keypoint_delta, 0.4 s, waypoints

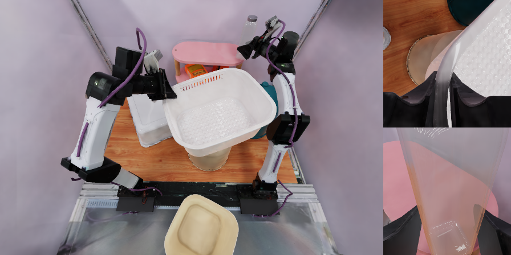R 246 426 705, -66 -7 75, 75 3 67, 60. L -80 436 403, 59 58 56, 80 -50 -33, 13. Camera 859, -1 86 51, 100 2 0

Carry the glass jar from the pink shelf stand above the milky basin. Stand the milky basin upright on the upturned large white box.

R501497501530498527469493473 L500500500489507504511493496
